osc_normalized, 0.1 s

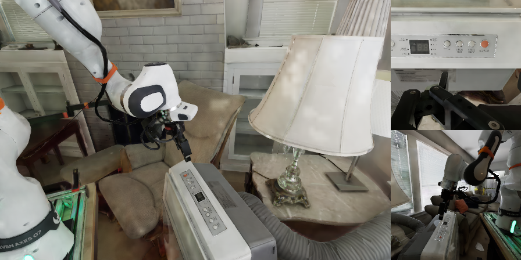R 456 113 383, 20 0 -98, 1 100 0, 83. Camera 260 -464 804, 35 82 -46, 91 -40 -2

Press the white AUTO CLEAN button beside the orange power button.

done
